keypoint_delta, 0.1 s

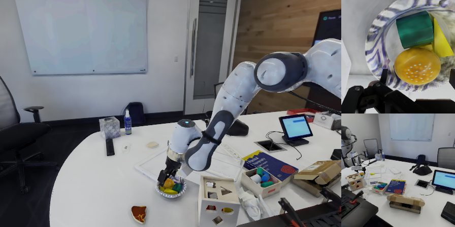R 1 631 759, -21 97 15, -60 -1 -80, 87. Camera 681, 1 35 94, 100 -3 0

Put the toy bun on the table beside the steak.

R498501503498502489515503499
